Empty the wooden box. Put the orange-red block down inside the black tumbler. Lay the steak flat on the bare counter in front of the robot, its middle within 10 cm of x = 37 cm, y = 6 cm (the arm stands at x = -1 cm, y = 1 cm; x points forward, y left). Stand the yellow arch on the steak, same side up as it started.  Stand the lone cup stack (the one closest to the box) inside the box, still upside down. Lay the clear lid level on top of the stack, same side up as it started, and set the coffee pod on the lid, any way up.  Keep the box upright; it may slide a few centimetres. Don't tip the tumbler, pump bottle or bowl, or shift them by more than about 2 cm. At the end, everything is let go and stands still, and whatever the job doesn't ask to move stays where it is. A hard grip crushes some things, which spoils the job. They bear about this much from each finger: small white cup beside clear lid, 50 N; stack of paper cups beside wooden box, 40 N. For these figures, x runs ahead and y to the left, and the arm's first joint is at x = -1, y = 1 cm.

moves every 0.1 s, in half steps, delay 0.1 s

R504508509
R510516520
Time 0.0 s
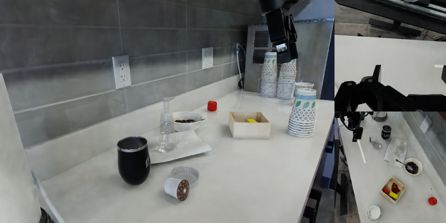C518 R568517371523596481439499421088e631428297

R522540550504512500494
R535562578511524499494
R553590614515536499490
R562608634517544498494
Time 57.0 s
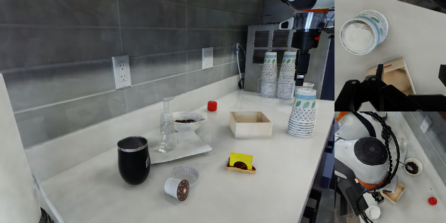C518 R613541434501600504455504411082e619425324

R577540576492494502506
R549550561492494502500
R521544543493494503500
R506536535497496504500
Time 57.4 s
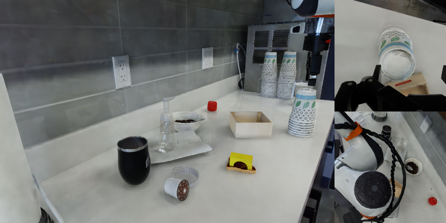C518 R627546443502600501455502411088e617426335

R498520528498496505500
R495508522500496504500
R495500518500496504500
R494498516500496504500
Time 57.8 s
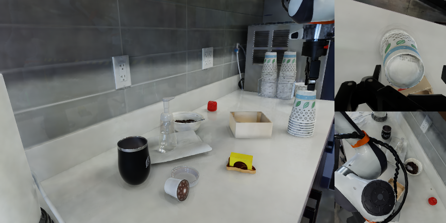C518 R628549444502600500455501411088e616428340

R494498516500496504500
R494500514500496504500
R494500512
R495502509
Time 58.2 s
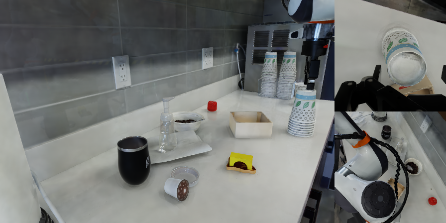C518 R628549446501600501456501410088e616428341

R495502504
R496500500
R496500497
R497498495
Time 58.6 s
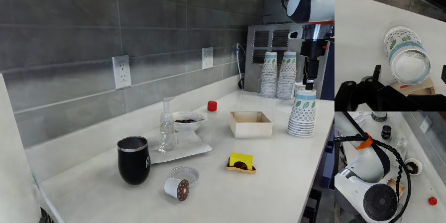C518 R628549447501600501457501410088e615428342

R497498495
R500498496
hold
hold
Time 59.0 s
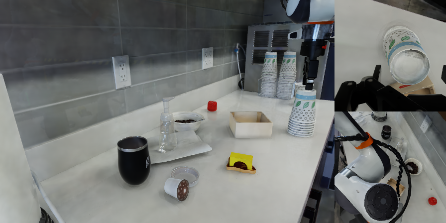C518 R627549447500600500457500410088e615428342

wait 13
R498514501
R496528502
R497538504
R498548505
R499548512
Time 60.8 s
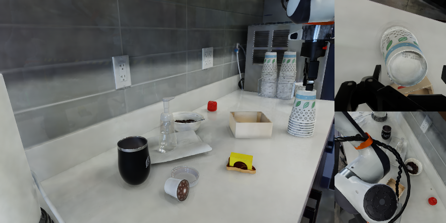C518 R627550446500600499456499410088e615428342

R500546513
R500540513
R500536513
R499522512
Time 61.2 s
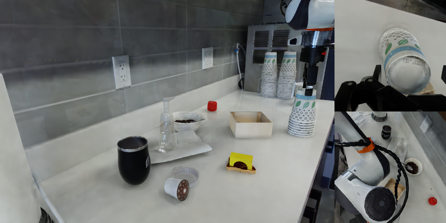C518 R627555445500600498456498410088e614429345

R499510512
R499506512504496500471
R499506512504496500471
R499506512504496500475
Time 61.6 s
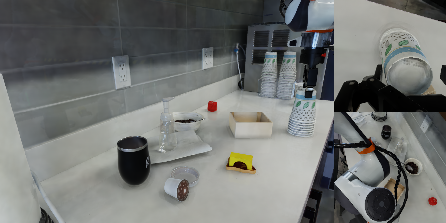C518 R627556445500600498456498410080e614429345

R499506512504498500485
R499506512504498500494
R498506510
R499508507
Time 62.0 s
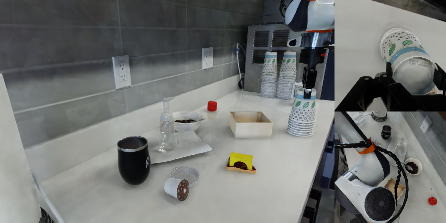C518 R627556446500600499456499410059e614429345

R502508504
R503508501
R504506500
R504506498
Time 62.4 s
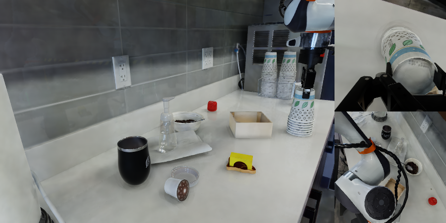C518 R627556447500600501457501410059e614430346

R503506496
R501504497
R500504496
R500504496
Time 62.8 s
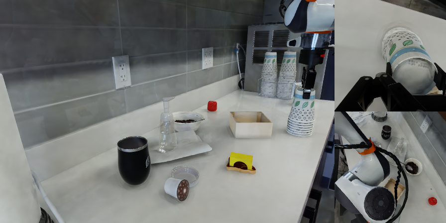C518 R627556447500600501457501410059e614429345

R500504496
R500490496
R500478496
R495442498
R490406498
R458378509
R427362519
R394378524
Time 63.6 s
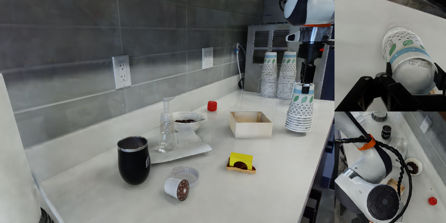C518 R624549448499600500458499409059e614429343

R373404526
R364442525
R364470527499504494500
R375482527499504494500
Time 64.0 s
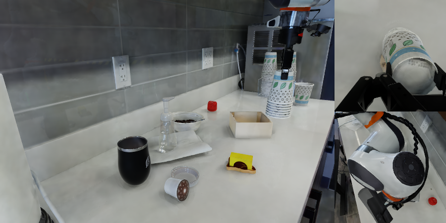C518 R604538451497600501458499409059e612428340

R382488528499504494500
R404486526499504494500
R423482524500506496500
R450478522500506496500
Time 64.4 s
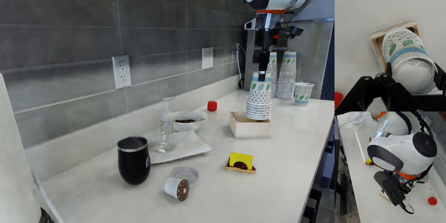C518 R586540453498600500459500409059e608429343

R468478517500506496500
R485476514498506496500
R493474512499506498500
R494474512499506498500
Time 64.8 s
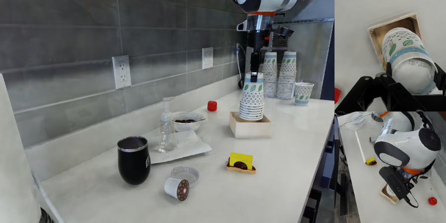C518 R581540454499600500459500409059e605430345

R495474509
R495474509
R495474509
R497476508
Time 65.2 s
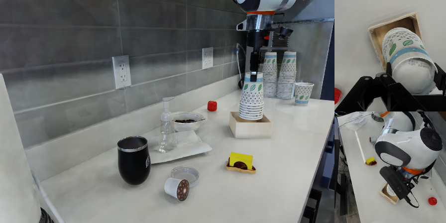C518 R581540454499600500458499409059e605430345

R498484505
R501494502
hold
R504502500
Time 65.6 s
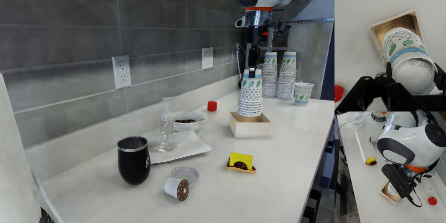C518 R580537455499600500457499410059e605430345

R504502500
R504502500
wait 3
R499512498
R496524497
R496546497
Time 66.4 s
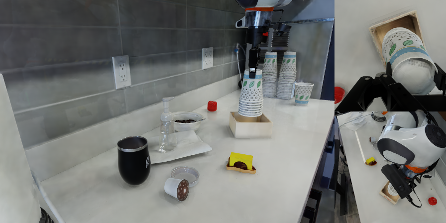C518 R580537455500600499456499410059e605430346

R497564499
R498574501
R498578501
R496566500
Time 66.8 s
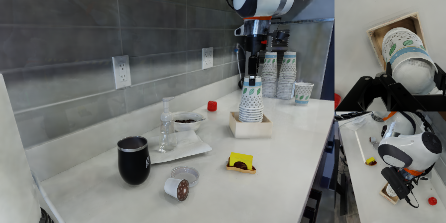C518 R581545455501600498457499410059e603432348

R494552501
R491538500504498505500
R489528501505498506500
R488522499503498507500
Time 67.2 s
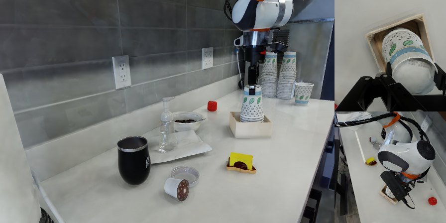C518 R581553455503600499457500410059e601433352

R488520499503500507500
R489512496503500507500
R489504496503498507500
R489502496503498507500
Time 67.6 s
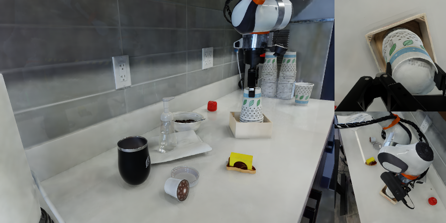C518 R581555455503600499456500410059e601434352

R489502496503498507500
R489502496503498507500
R489502496503498507500
R491504495503498507500
R494502492
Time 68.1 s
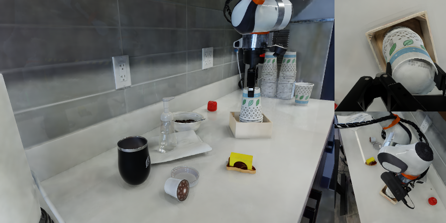C518 R580555456502600500457501410059e601434352

R497502490499500503529
R500504491498500501529
R502502495498500501527
R503498501500500500517
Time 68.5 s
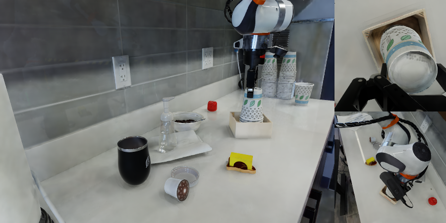C518 R579556454500600500457500410076e601434352

R504494505500500500508
R504494505
R502494504
R501496502
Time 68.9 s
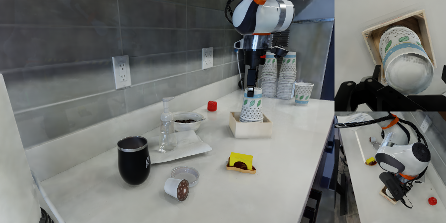C518 R580556454500600500457500410089e601433352

hold
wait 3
R500488500
R500474500
R491444491500506500500
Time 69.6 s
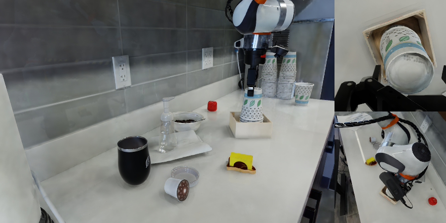C518 R580555455500600500457500410089e602433351

R482416480499510498500
R446420439499526498500
R416434403498538496500
R389474371500544496500
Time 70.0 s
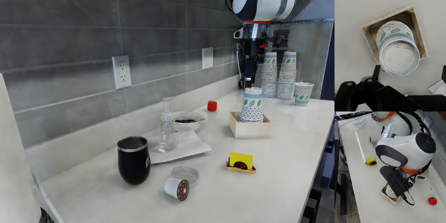C518 R575545452498600500452499412089e603431346

R383508352500544496500
R388542350500546496500
R396562357503548496500
R403582367505548496500
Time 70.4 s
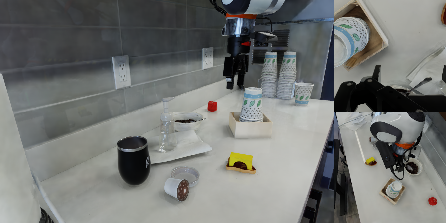C518 R556545432499600498435498424089e604427337

R406592374505548496500
R405596377505548496500
R404598379503546496500
R400600384503546496500
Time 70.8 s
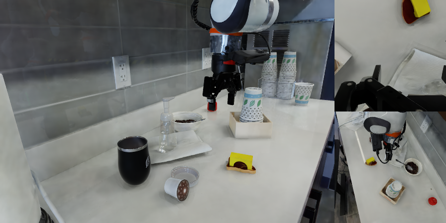C518 R540557412499600499419499441089e601427334

R396602386503546496500
R395602388504548498500
R394602389504548498500
R407596403503546496500
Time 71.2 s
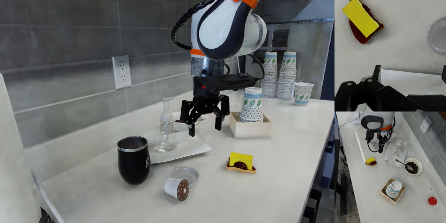C518 R524570393499600499408499460089e593429335

R417592415503542496500
R439580443503532496500
R452570465504524498500
R469556486504516498500
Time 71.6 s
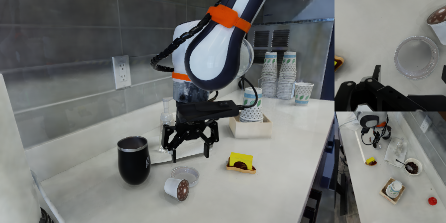C518 R512581379500600499403499477089e583433337

R479546499504512498500
R487532506504508498500
R491522509504506498500
R493516508
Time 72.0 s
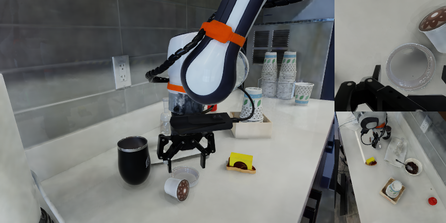C518 R510586377500600499402499482089e578436339

R495512507
R495512507
R496512506
R495512504
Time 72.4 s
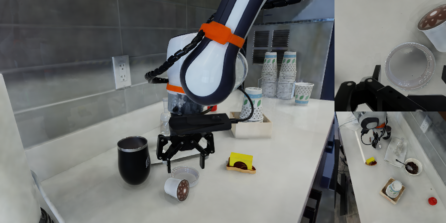C518 R509586377500600499401499483089e578436339

R497510504
R497506504
hold
hold
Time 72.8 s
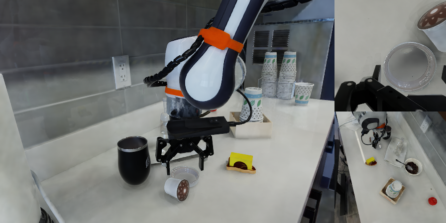C518 R509588378500600500401500484089e576437339

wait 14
R499510498
R496520500
R494530501
R490540503
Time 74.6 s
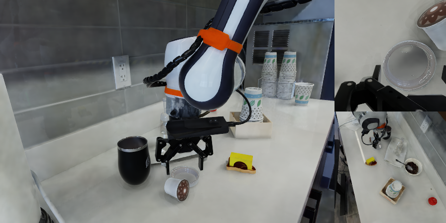C518 R509588378500600500401500484089e576438340

R489544505
R489542505
R495528503
R502512499
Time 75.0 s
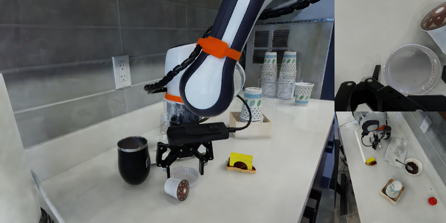C518 R509592378501600500401501484089e574439341

R500506500
R500504500
R500504500500500500460
R500504500500500500460
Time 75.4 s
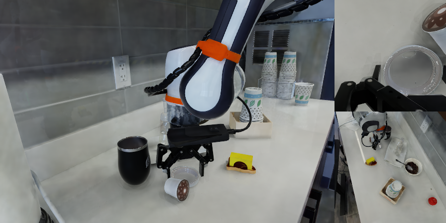C518 R509593378501600500401501484087e573440341

R500504500500500500460
R500504500500500500460
R500492500500500500460
R500480500500500500460
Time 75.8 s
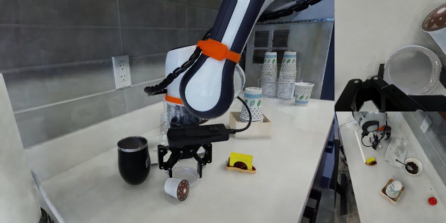C518 R509593378501600500401501484078e574440341

R511448510
R524416522
R561394553500498500490
R595380578
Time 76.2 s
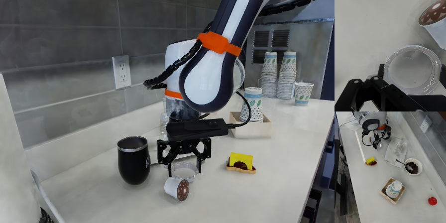C518 R509588380500600501401500484078e577437340

R623382599497496499490
R635386606
R632392605496494500490
R624396600496494502490
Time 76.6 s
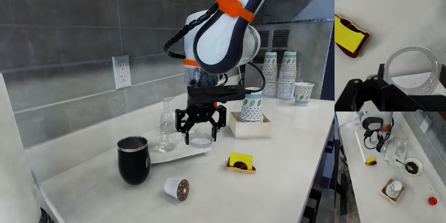C518 R524572397501600502401501483078e590431337

R616398599496494502490
R610398600495494503490
R605398607495494503490
R602400615495494503490
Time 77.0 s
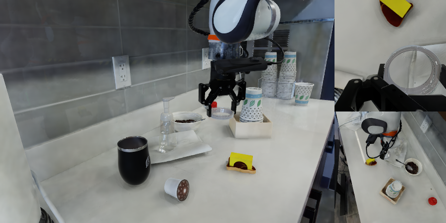C518 R543558414501600502402502481078e602427334

R603410622495494503490
R604420625495494503490
R608440628495494503490
R611456629495494503490
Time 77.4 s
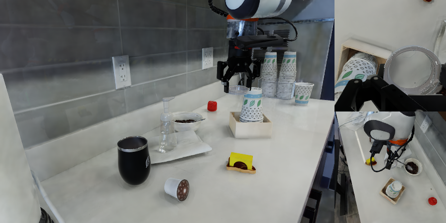C518 R561544432501600503402502480078e607426334

R598482621494494501490
R587504611494494501490
R558524588494496501490
R537538569494496501490
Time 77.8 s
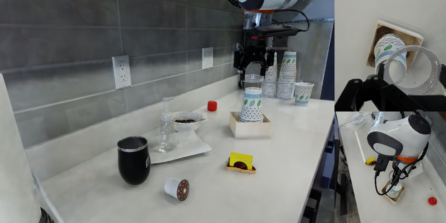C518 R578539448501600503402502478078e607428339

R514538544495496503490
R501532530495496503490
R493520523497496504490
R492510520
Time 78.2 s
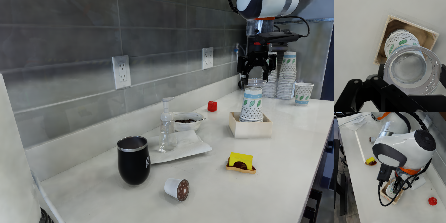C518 R582544453503600501403503478078e604430345

R493504517
R493502517498498505490
R492502515498498505490
R492502515
